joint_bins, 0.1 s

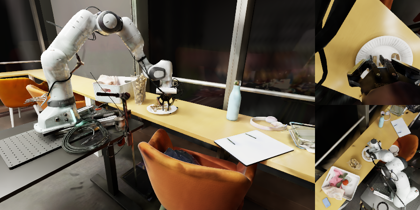R joints -20 42 -4 -105 5 148 -62, 585 -251 24, 0 0 -100, -59 81 0, 34. Camera -306 -961 466, 70 62 -34, 66 -75 -1

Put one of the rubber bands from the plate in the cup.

128 128 128 128 128 128 128 97
